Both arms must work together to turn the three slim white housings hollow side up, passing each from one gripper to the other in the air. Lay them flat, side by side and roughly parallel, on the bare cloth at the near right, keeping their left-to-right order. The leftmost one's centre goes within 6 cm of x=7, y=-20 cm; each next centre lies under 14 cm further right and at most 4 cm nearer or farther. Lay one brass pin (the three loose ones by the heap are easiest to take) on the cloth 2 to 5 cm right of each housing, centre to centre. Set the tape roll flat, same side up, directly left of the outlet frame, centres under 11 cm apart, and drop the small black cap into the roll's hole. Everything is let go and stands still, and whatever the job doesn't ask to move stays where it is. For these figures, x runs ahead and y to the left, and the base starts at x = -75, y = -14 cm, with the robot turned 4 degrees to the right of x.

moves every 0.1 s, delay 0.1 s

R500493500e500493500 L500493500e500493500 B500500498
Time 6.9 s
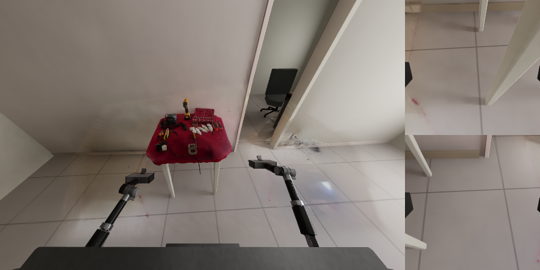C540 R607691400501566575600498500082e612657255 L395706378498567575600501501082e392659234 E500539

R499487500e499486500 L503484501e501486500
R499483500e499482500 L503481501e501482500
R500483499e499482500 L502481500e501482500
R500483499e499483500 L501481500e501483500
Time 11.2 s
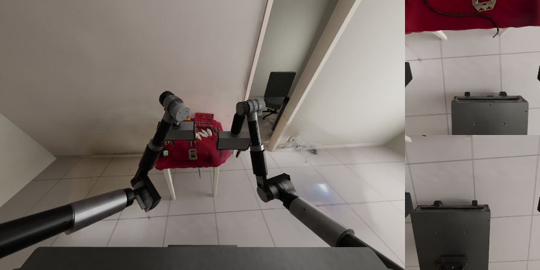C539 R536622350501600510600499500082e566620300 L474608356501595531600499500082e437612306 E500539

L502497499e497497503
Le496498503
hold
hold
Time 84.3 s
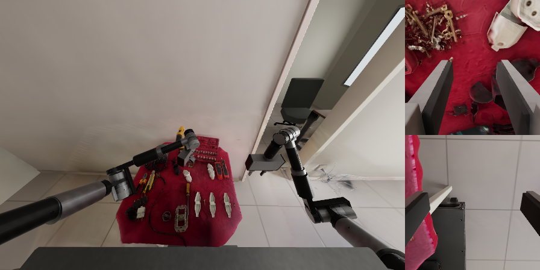C540 R577647339501600510600499501059e618637288 L472663371486598513450505413028e408608316 E500539

L483499528499535504500
L486506527499529503500e492502499
L488514524500522503500e501511493
L495518514499510501500
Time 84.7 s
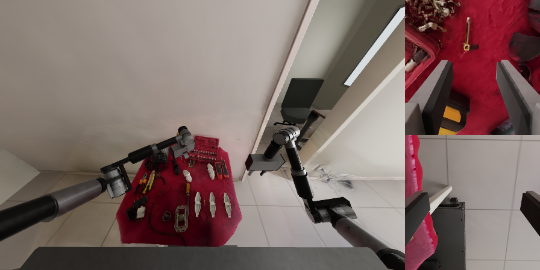C539 R577647339501600510600499501059e618637288 L465664383488598518415500447028e403607317 E500539

L498516508
L500508503e508510494
Le506509494
L502501499
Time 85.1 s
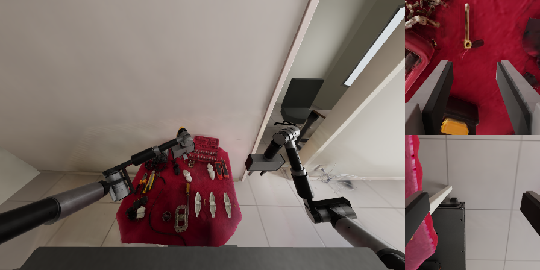C539 R577647339501600510600499501059e618637288 L464670386488598518413498451028e405610316 E500539

hold
hold
L500505501500501500489
L501510503500502500489
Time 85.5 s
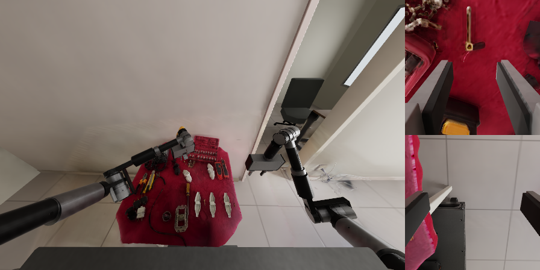C539 R577647339501600510600499501059e618637288 L465670386489598518413499451024e406611315 E500539

L501512503e509512492
L501513502e511514490
L503515499
L501513499
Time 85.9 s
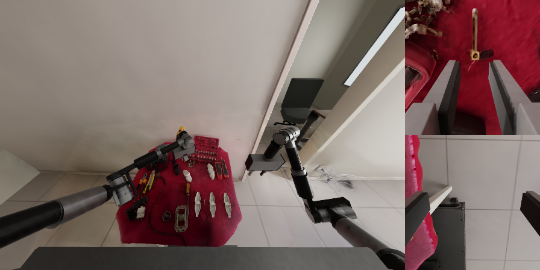C539 R577647339501600510600499501059e618637288 L465675387489598518412499453018e409614313 E500539

L499510500
L500509500
L500505500e505507494
Le505506495
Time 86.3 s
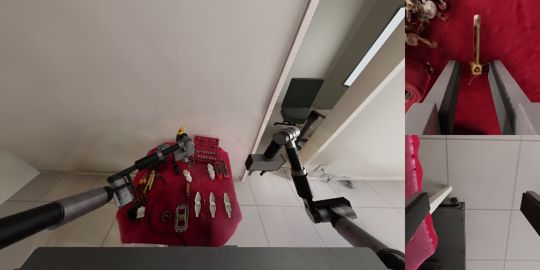C539 R577647339501600510600499501059e618637288 L465679387489598518412499453017e409616312 E500539

L501501499
hold
hold
L500500499500500500483
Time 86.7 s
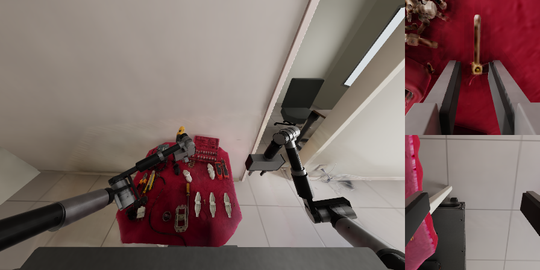C539 R577647339501600510600499501059e618637288 L465679387489598518412499453017e411617311 E500539

L500499499500500500483
L501499499
hold
hold
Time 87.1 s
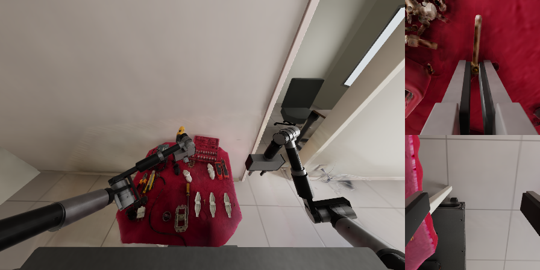C539 R577647339501600510600499501059e618637288 L465679387489598518412499453005e410617310 E500539

hold
L500493499
L499485498
L502472495
L503463492
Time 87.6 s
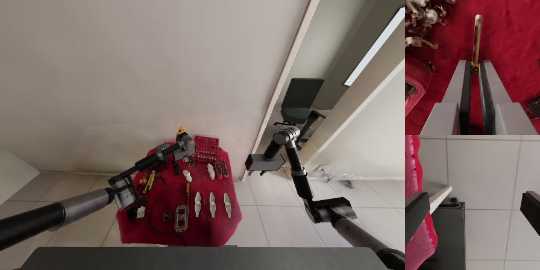C540 R577647339501600510600499501059e618637288 L465675385489598518412498453005e410617311 E500539

L518469477501504497496
L532479461502508495496
L538491453502510494496
L540497452501510494496e512525478
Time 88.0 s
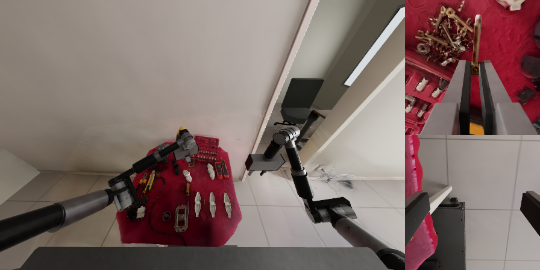C540 R577647339501600510600499501059e618637288 L475663374495598520408504460005e411619309 E500539

L542498451501509494496e517525477
L543499450501509494496
L542499450501510494496
L541498450501510494496
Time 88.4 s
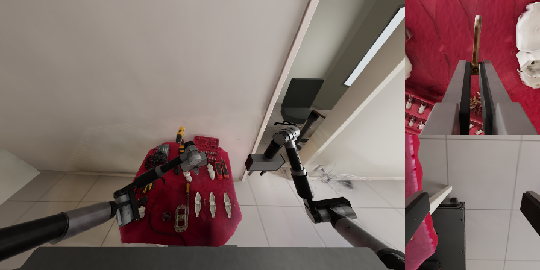C540 R577647339501600510600499501059e618637288 L492662353506597522404512474005e416628300 E500539

L541497450501510494496e521518475
L541498450501510494496e524518472
L542498449501509494496
L541498451501509494496
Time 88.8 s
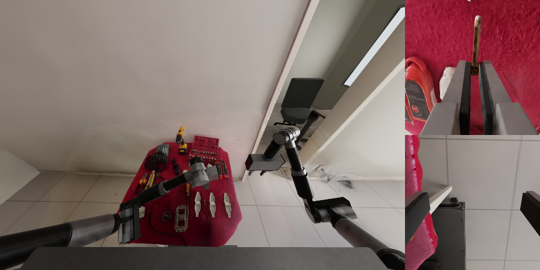C540 R577647339501600510600499501059e618637288 L510661332518596523403521488005e424636290 E500539

L532505461501508495496
L524512470501506497496e524522452
L514516481499503498496
L506516491
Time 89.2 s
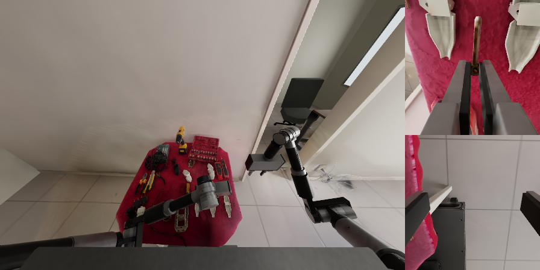C540 R577647339501600510600499501059e618637288 L523664317527594522404528499005e432642277 E500539

L500509499
L499503499e502502495
Le503501495
hold
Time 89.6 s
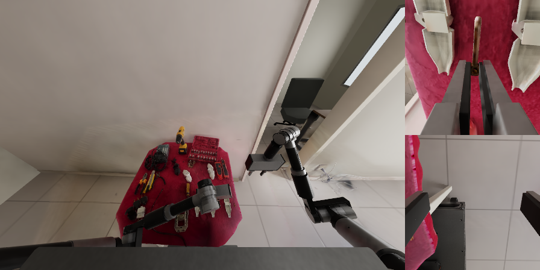C540 R577647339501600510600499501059e618637288 L524667316527594521404528499005e432644273 E500539

hold
hold
L501505502
L502511504
L501514504
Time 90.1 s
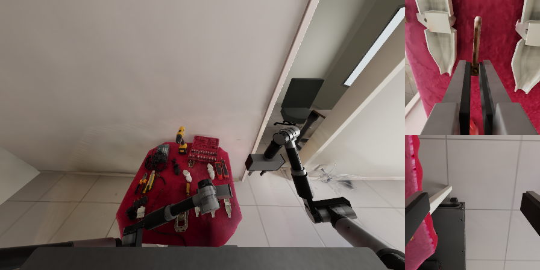C540 R577647339501600510600499501059e618637288 L524668316528594521404529499005e432644272 E500539

L500516503e501505488
L500515502e503506485
L500514499
L500511499
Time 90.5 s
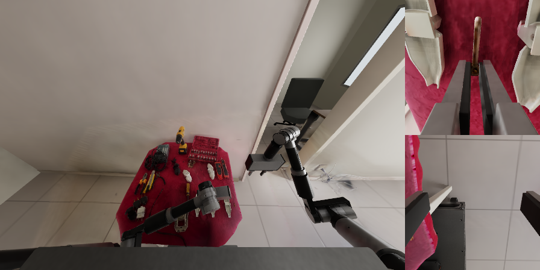C540 R577647339501600510600499501059e618637288 L525675318528594521404528499005e432646269 E500539

L500510500
L500506500500500500514e504503489
L500502500500500500506e507503487
hold
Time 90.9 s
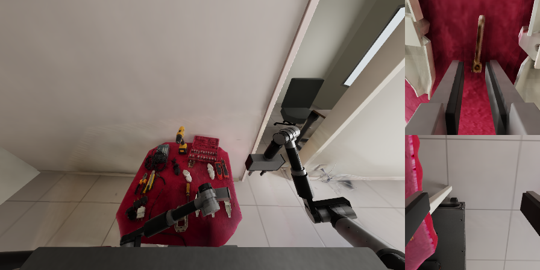C540 R577647339501600510600499501059e618637288 L525678318528594522404529499013e431647266 E500539

hold
hold
hold
L500493500
L500487499
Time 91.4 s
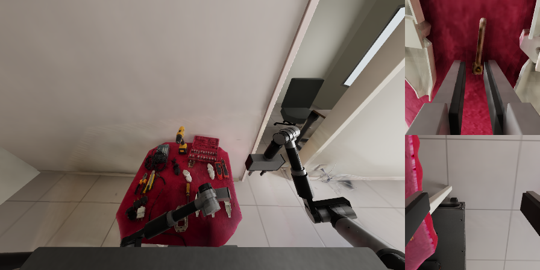C540 R577647339501600510600499501059e618637288 L524678318527594521404528499011e433647265 E500539

L498474499499500501500
L496464500498501501500
L486456498492502503540
L474451495485503505540
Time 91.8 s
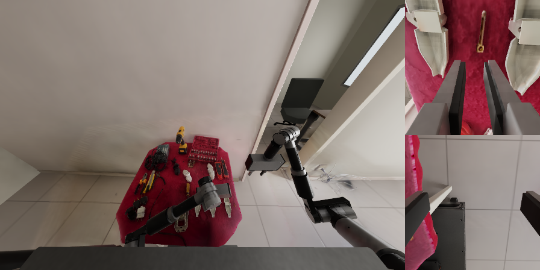C540 R577647339501600510600499501059e618637288 L522667316524596516403525499024e437644269 E500539

L472448497484503505540e505470548
L470449498485503505531e495465557
L475456499487503505510
L479464501489502504500
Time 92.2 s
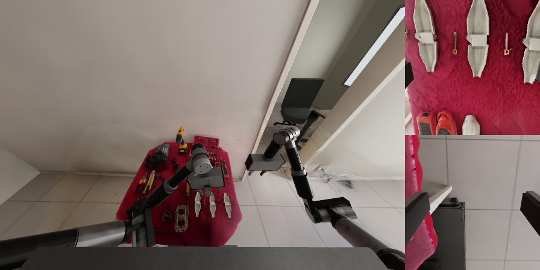C540 R577647339501600510600499501059e618637288 L509646313517598491401517498081e440633286 E500539

L486475501493502502500e494480525
L491484501496501502500e491485521
L495493500
L499498501
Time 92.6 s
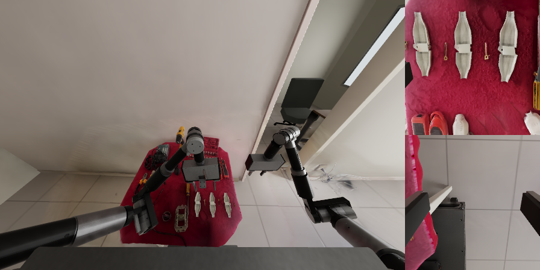C540 R577647339501600510600499501059e618637288 L504637313513597481401513499081e438625296 E500539

hold
hold
hold
hold
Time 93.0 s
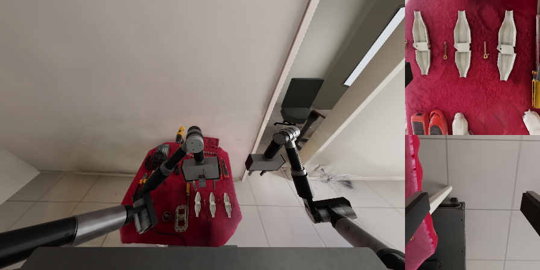C540 R577647339501600510600499501059e618637288 L504636313513597481401513499081e438624296 E500539

hold
hold
hold
hold
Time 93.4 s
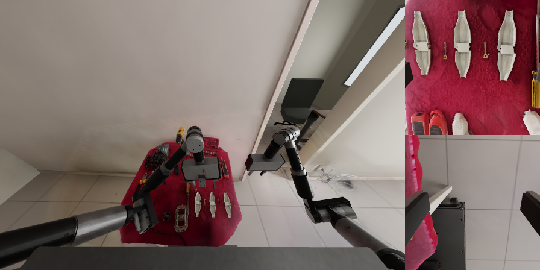C540 R577647339501600510600499501059e618637288 L504636313513597481401513499081e438624296 E500539

hold
hold
hold
hold
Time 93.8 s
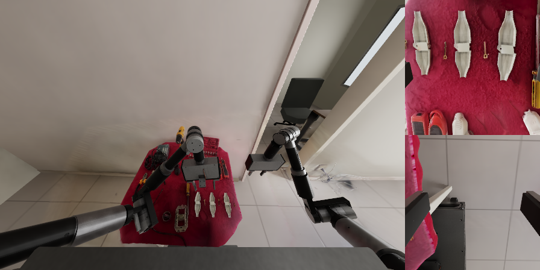C540 R577647339501600510600499501059e618637288 L504636313513597481401513499081e438624296 E500539

done
